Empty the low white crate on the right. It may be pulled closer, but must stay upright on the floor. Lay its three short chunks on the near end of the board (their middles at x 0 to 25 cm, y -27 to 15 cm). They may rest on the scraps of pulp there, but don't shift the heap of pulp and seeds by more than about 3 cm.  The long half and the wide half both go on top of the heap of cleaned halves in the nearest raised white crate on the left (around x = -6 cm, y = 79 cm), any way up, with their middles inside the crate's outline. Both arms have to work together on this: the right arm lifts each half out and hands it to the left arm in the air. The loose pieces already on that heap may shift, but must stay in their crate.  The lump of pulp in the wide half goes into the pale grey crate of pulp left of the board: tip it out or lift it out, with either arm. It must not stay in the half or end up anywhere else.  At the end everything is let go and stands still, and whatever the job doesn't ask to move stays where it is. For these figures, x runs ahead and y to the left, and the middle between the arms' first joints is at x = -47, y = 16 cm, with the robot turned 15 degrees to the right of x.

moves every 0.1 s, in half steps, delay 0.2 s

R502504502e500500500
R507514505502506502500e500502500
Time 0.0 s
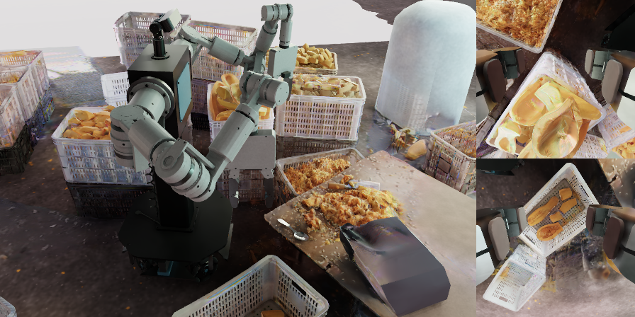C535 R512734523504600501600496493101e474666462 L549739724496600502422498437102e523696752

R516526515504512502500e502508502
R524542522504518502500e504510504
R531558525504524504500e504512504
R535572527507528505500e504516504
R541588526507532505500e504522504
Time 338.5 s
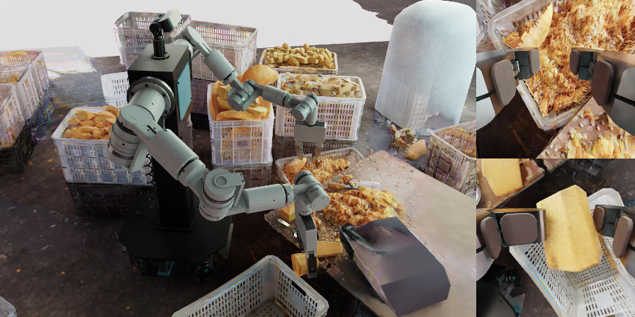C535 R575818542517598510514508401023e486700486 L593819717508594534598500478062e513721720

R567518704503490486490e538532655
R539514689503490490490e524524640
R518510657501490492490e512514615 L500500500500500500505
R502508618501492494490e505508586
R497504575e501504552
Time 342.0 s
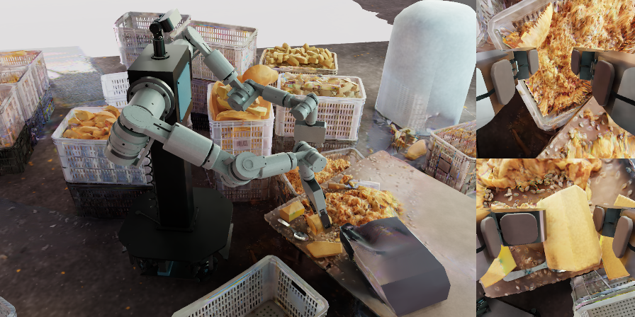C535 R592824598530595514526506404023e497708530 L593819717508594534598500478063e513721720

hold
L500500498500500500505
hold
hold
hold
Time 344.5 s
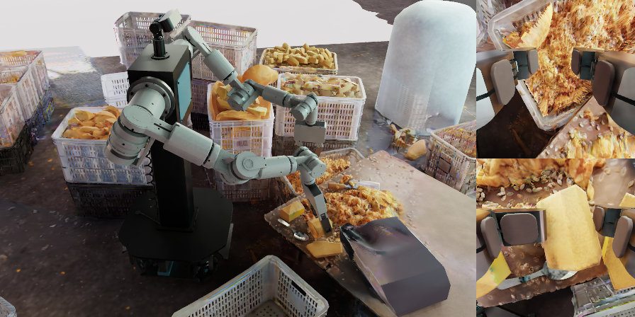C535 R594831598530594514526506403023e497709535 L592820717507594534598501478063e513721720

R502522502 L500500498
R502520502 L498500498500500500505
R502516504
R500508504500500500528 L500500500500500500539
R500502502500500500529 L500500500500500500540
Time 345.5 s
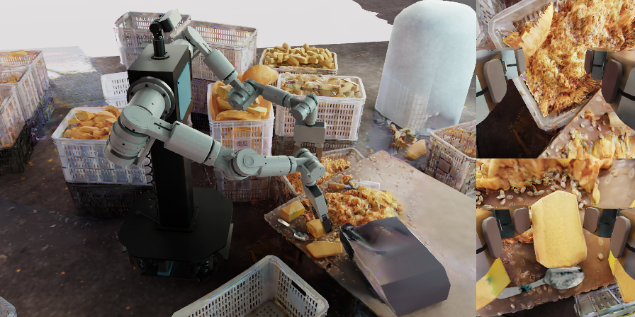C535 R596833601531594514526506404075e497708539 L593820717507594534598500478102e513720722

R498506498
R500502498500500500532
R500500500500500500534
R500500500500500500513
hold
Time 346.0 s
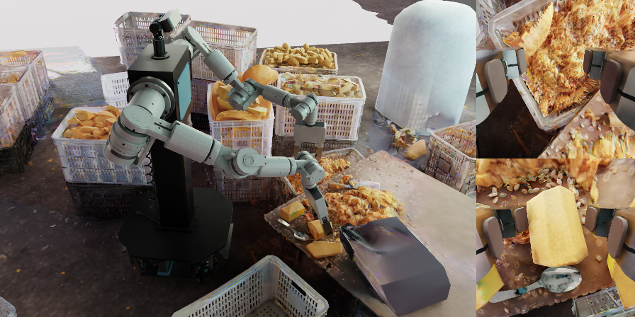C535 R596836598531594513526504403096e497708541 L593820717507594534598500478102e513720722

hold
hold
hold
hold
hold
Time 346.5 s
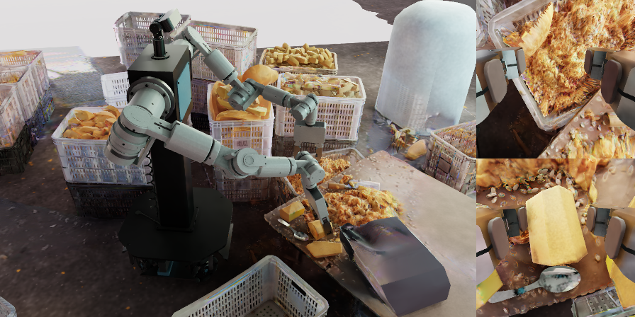C535 R596836598531594513526504403099e497708540 L593820717507594534598500478100e513720722

hold
hold
hold
hold
hold
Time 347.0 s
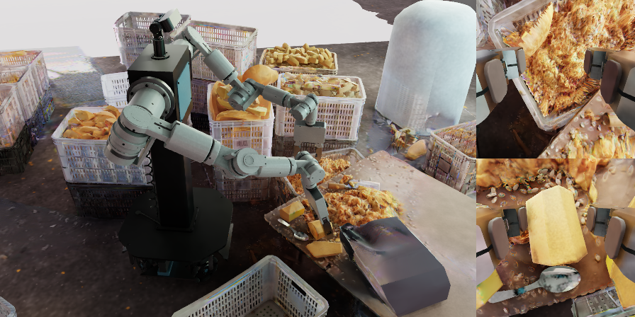C535 R596836598531594513526504403099e497708540 L593820717507594534598500478102e513720722

hold
hold
hold
hold
hold
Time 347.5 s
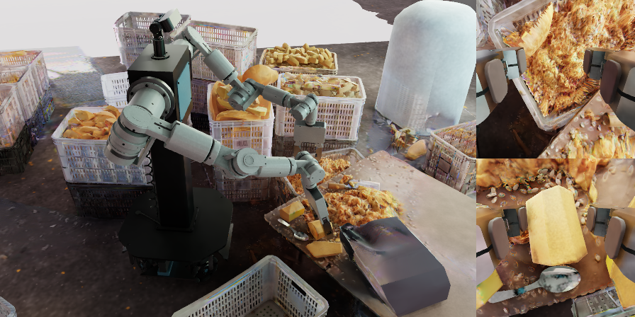C535 R596836598531594513526504403099e497708540 L593820717507594534598500478101e513720722

hold
hold
hold
hold
hold
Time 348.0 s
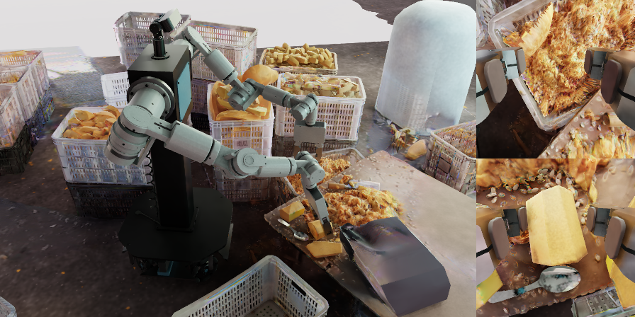C535 R596836598531594513526504403099e497708540 L593820717507594534598500478100e513720722

hold
hold
hold
hold
hold
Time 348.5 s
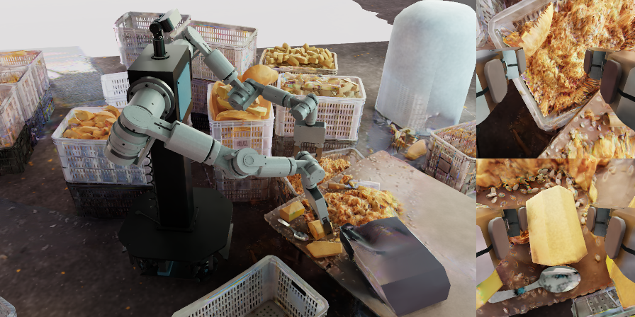C535 R596836598531594513526504403099e497708540 L593820717507594534598500478102e513720722

hold
hold
hold
hold
hold
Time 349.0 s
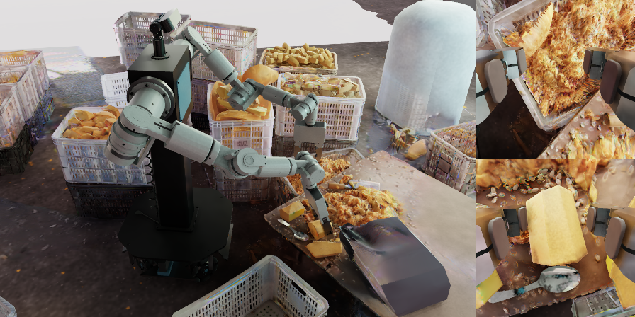C535 R596836598531594513526504403099e497708540 L593820717507594534598500478101e513720722

hold
hold
hold
hold
hold
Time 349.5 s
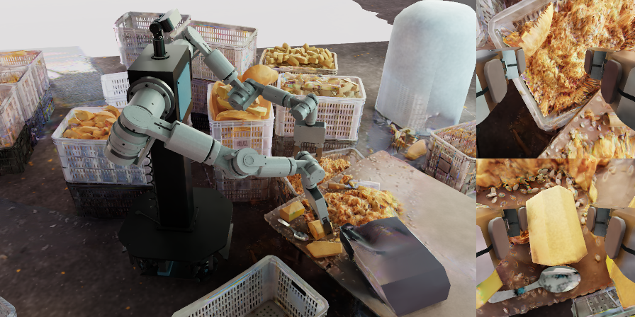C535 R596836598531594513526504403099e497708540 L593820717507594534598500478100e513720722

hold
hold
hold
R496492500
R494484499
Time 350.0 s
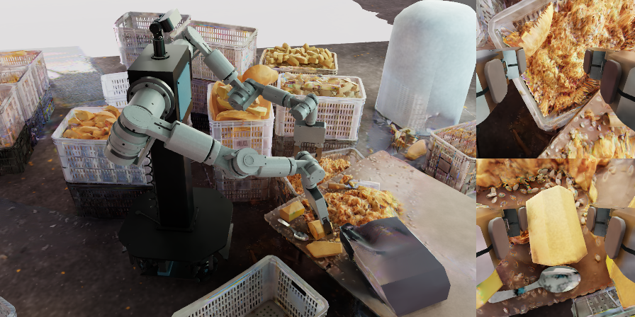C535 R596836598531594513526504403099e497709540 L593820717507594534598500478102e513720722

R494480497
R493478495
R496486496
R496488496
R496484496
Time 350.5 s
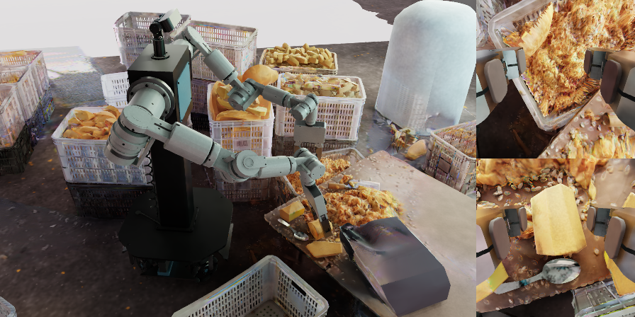C535 R594832598530594513526505403101e497709536 L593820717507594534598500478100e513720722

R498484496 Le505494512
R496484496 Le507494511
R496484498 L502498504
R498486498
R498488498
